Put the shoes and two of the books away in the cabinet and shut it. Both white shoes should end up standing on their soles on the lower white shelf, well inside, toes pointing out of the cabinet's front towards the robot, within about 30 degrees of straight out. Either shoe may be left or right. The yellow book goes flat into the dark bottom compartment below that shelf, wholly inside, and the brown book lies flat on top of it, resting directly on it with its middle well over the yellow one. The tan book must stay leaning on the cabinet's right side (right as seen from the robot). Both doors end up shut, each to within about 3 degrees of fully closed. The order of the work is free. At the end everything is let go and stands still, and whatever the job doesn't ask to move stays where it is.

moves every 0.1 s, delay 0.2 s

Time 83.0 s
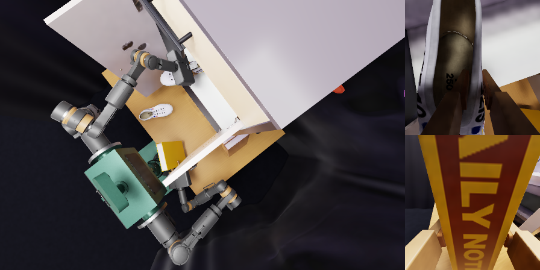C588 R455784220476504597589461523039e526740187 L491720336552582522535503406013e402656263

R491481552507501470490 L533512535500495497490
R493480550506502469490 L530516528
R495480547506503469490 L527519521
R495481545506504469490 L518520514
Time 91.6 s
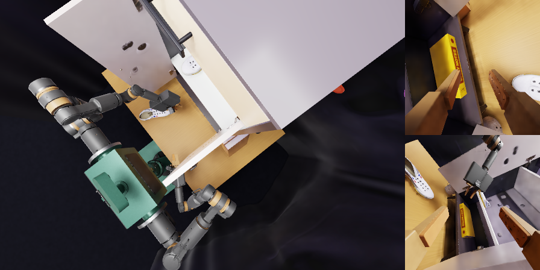C588 R461750228488500599544410506060e511694191 L462764297555582487418551473032e386646274

R531510478495511522500 L466527488510529509500e505503510
R537508487497516522500 L466525490508529509500e506503510
R544507493499520522500 L465524491507529510500
R546505499502522522500 L463523494507529511500
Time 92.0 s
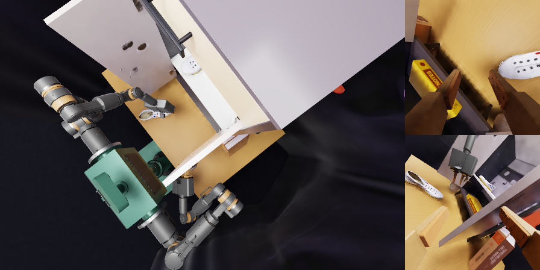C588 R473754216499506600574432504060e523710188 L448776291536591481410539520032e389647276

R547503503503523520500 L461522495506529512500
R545501506503524519500 L460521497504528514500
R544499507504525518500 L459520498503528515500
R542497507504526518500 L458522501502528516500e522516497
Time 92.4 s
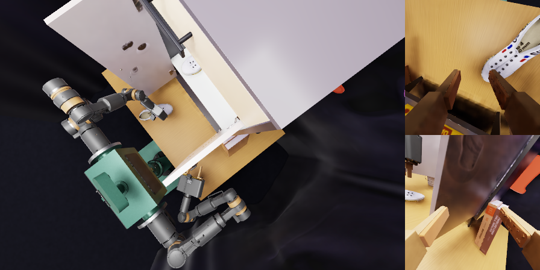C588 R492755216530508595588459476060e536722178 L431786288510597478423521560032e395651275

R541496507504526518500e511517488 L456523502501527517500e525519498
R541497508504525517500e510512488 L457530502499524517500
R541496509504524515500 L458537502499522517500
R543502513504520513500 L477522501499512509500
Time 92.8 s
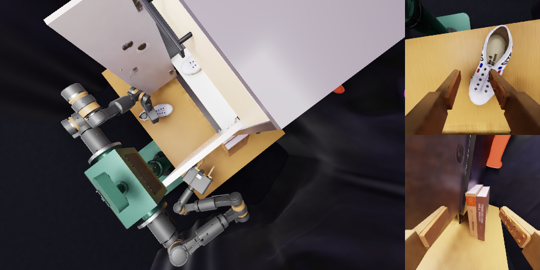C588 R511755220561516578579483441060e543731171 L413796288478596483451504587032e404658273

R546507518503518511500 L493507499499503502500
R528504510502511506500
R507500502501503501500e501494499
Re500492501
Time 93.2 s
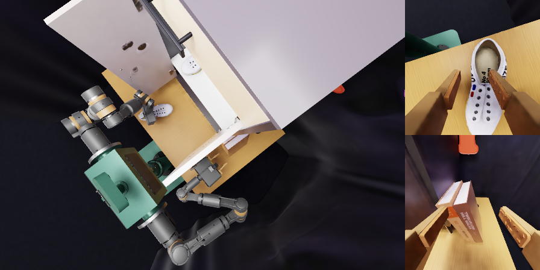C588 R528756225577525559561499421060e548734165 L405803289465593487465500594032e413665273

hold
hold
hold
R512502509 L497511500
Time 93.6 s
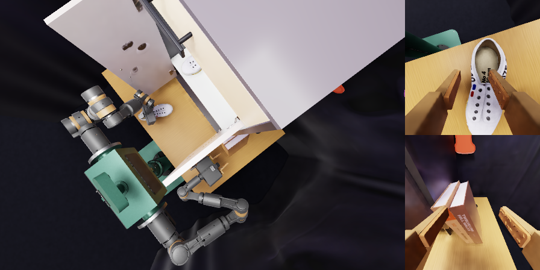C588 R529756225578525558560499420060e549733164 L405803289465593487465500594032e413666274

R525504518 L494523499
R530504519 L492526497
R528506518e508480484 L493524498
R522510513e505483490 L494520498
R515511509 L495516498
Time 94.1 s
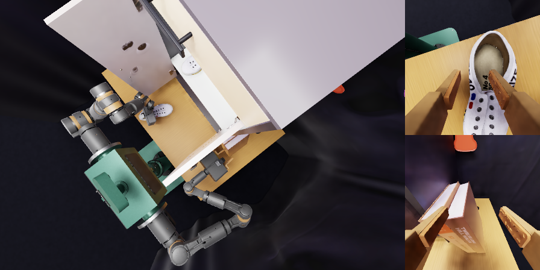C588 R538758233577526558561500420060e552730158 L403812289466593487465500594032e417671278

R509512502 L496515498
R506510496 L497515499
R509504487 L498509499
R514499481 L498503499
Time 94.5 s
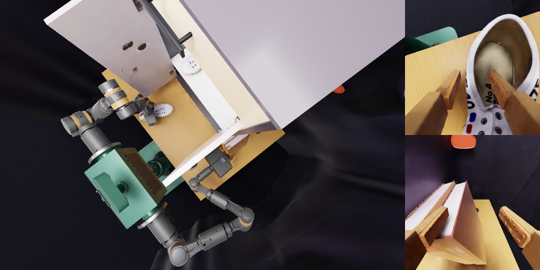C588 R544762236578524558560500420060e553727154 L401819288465593487465500594032e421676282

R517499478e509483472 L499500500
R517500477e508482472
R515498481
R512497485
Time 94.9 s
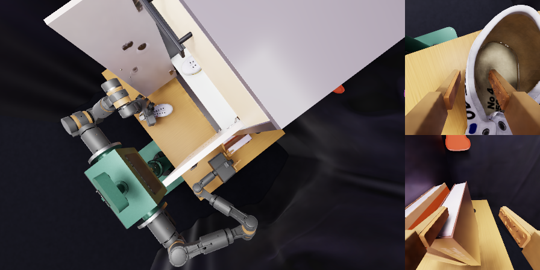C588 R549761229577524559560502420060e556723146 L401821288465593487465500594032e422678284

R504491494
R498484501
R487490510
R479498516
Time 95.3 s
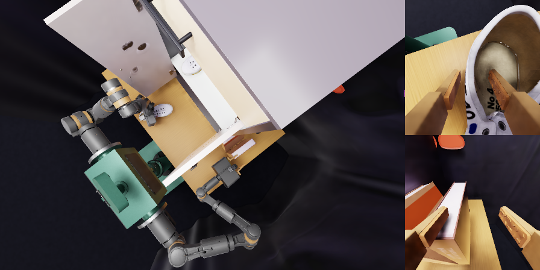C588 R554760223578525557559499419060e558720140 L401821288465593487465500594032e422678284

R485501511e493496520
R496500503e497492505
hold
hold
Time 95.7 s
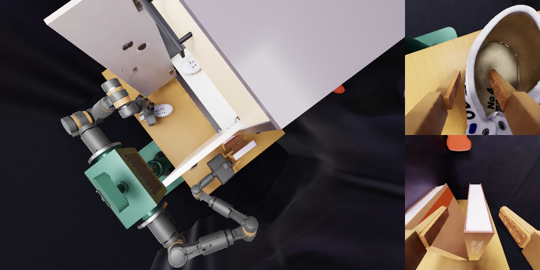C588 R547758228577525558560500420060e555719148 L401821288465593487465500594032e422678284

hold
hold
R503514502502500497500 L500500500500500500468
R505527504505500494500 L501500500500500500468
R506538505505499493500 L501500500500500500477
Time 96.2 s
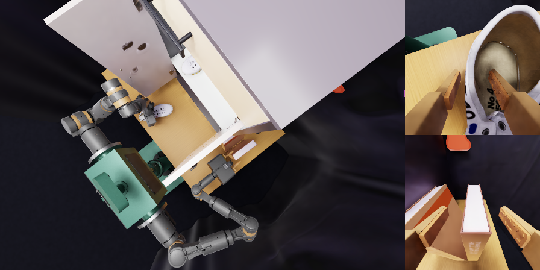C588 R548759228578524558560500420060e555720148 L401821288465593487465500594027e422678284

R507541505505499492500 L500500500501500500489
R506540503504500493500e492526517 L500500500500500500490
R503539503504500494500e491524517 L500500500500500500491
R501537502503500495500 L500500500500500500491
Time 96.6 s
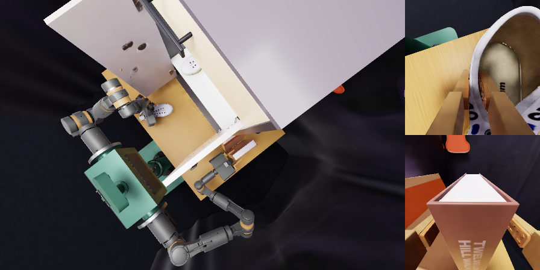C588 R551773229580511560560500420060e554731152 L401820288465593486465501594009e422678284

R500538500502500497500
R500536501502500497500
R500536500502500496500
R499521500
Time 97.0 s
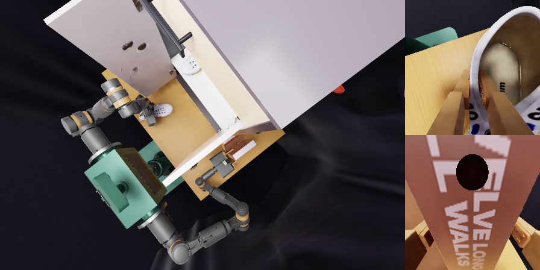C588 R552789230580502560560500420060e550742157 L401820288465593486465501594009e422678284

R499507500
hold
hold
hold
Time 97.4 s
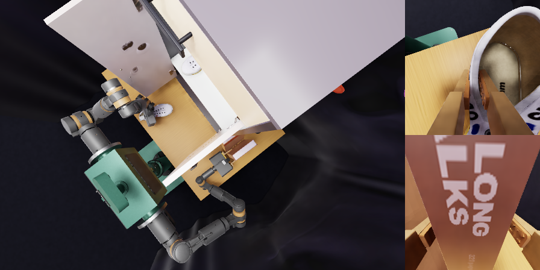C588 R552797230580499560560499420060e548749158 L401820288465593486465501594009e421677283

R500499500500500500460 L500486500
R500500500500500500460 L500471500
R500500500500500500460 L507462500501495500492
R500500500500500500461 L514458499501490499492
R500500500500500500462 L522460498502483498492
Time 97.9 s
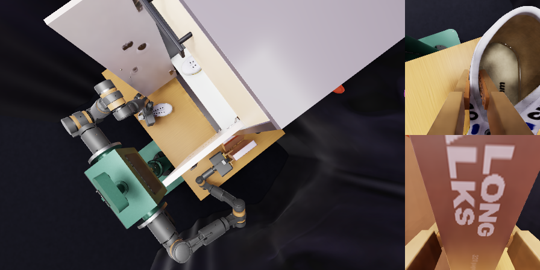C588 R552797230580499560560499420039e548749158 L401813287465592485463501593009e417671280

R500500500500500500462 L530460496502477498492
R498491493 L537463496501474498492e482483490
R495482486 L541465496501471499492e486487493
R490480475500495500490 L542467496500470499492
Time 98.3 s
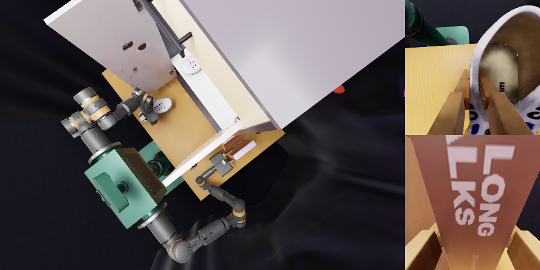C588 R551796230580500560560499420039e549749157 L411796285471593477438500579009e409662271

R487481466500491500490 L542469497500470499492
R480485458499488500490 L541470499500469499492
R472490454499485500490 L541471500501469499492
R465495456499483500490 L541471502500469499492
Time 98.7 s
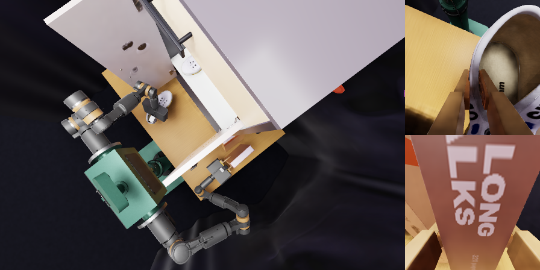C588 R545788218573500568568499427039e552743152 L429782283485593466409501542009e405658267

R460498459499482500490e499499498 L540471504500470499492e495497494
R455501465500481500490e494507508 L539471506500470500492e495497495
R451502470500480500490 L538470507499470500492
R447504475499480501490 L536470512499470499492
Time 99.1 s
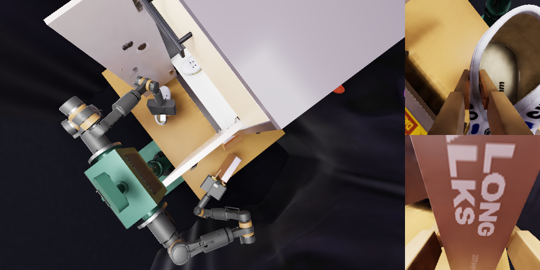C588 R530786200554500584584499446039e553742147 L446769284503593463400501496009e404657263

R445505479499480501490 L533471516500470499492
R443504483500480501490 L531471519500469499492
R442504486500481501490 L529472521500469499492
R442504493500482500490 L527472522500470499492
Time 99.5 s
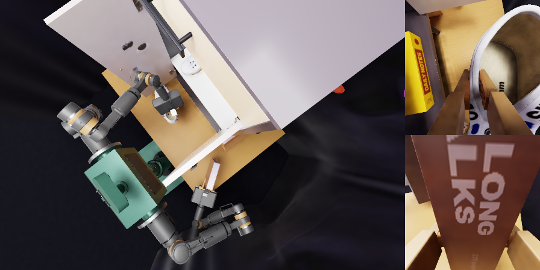C588 R507787189526501597597499474039e548752153 L461757290520592467413501451009e403658259

R440503498501482500490e476528518 L527471525500470498492e499500495
R442501505501484500490e478521518 L527471527500470497492e499499497
R446499511500487499490 L527471527500469497492
R450498523500489497490 L526471529500470496492
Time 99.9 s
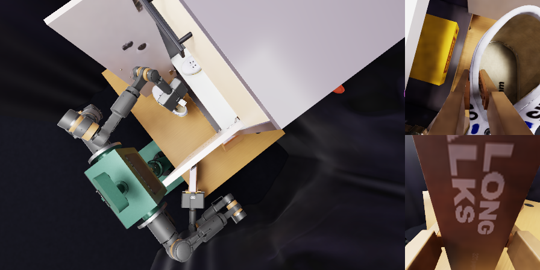C588 R482788187499500600600499501039e538763163 L473745300534592480445502416009e404659255

R454497533501491495490 L526472531500471494492
R462494542501493492490 L528472533500470493492
R468492548501495489490e491471527 L529472533501470492492
R476489552502496486490e495462525 L532474535501472490492e509508501
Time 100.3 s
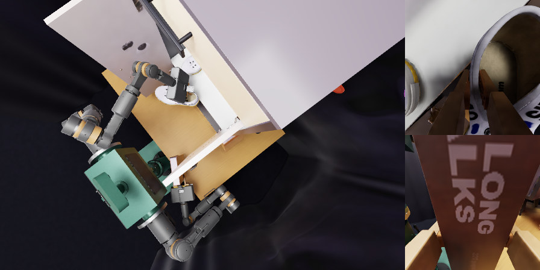C588 R462789198484501599598492516039e529763175 L485732313546589498489503401009e406662253

R482489554502497484490 L534476537501473489492e511508506
R486486556503497482490 L536482537501476490492
R489485555503498482490 L537488536502480491492
R493483556503499480490 L538498534502486493492
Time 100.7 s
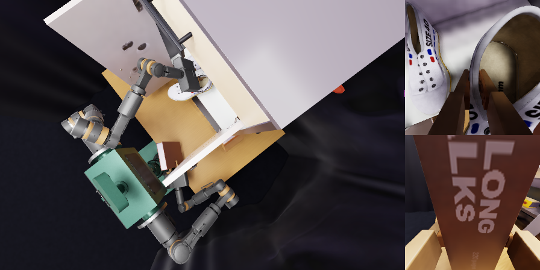C588 R452786220479505598593470522039e525747186 L499720329555581521532503405009e411666253

R495482556503499479490 L538506532501491495492e519515532
R498480556504501477490 L535514527500496498492e517515537
R501479556504502475490 L531518524
R505478555504504474490 L521520517
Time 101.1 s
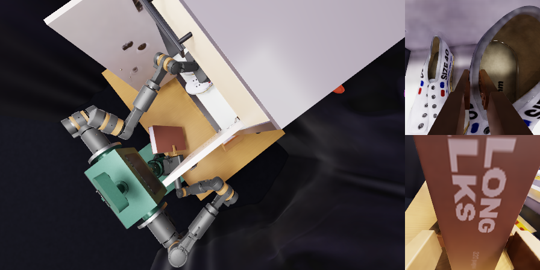C588 R449780245480508598579442521039e519723193 L515719342558574534550501413009e420674262

R510476554505507472490 L513520511
R513477551504510472490e458457509 L508520506
R516477549503511472490e453462508 L506519504
R517481544502513473490 L506519503
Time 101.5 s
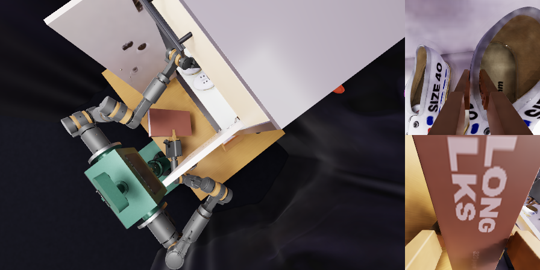C588 R453772268492510599550414512039e507704197 L523727348558574534550501414009e425680273

R518483542502516473490 L506520503
R521491541502519477490 L506521503
R523497540502521480490 L505520504
R523506535504522486490e456529515 L503513502
